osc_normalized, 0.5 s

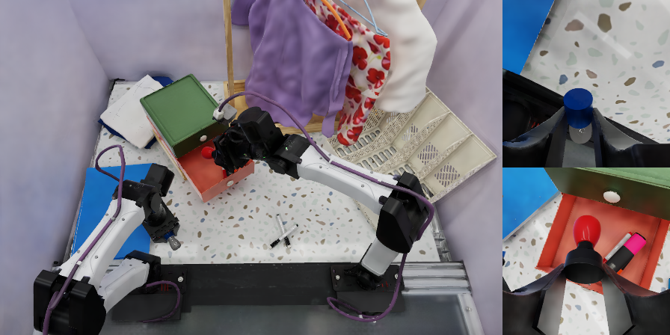R 287 101 224, 41 74 -53, 81 -57 -16, 39. L 113 255 82, 8 7 -99, 61 -80 -1, 26. Camera -157 31 973, 48 -1 -88, -1 -100 1

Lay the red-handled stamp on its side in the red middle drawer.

[0.038, 0.210, -0.140, -0.051, 0.063, 0.019, 1.00, 0.000, 0.000, 0.000, 0.000, 0.000, 0.000, 1.00]
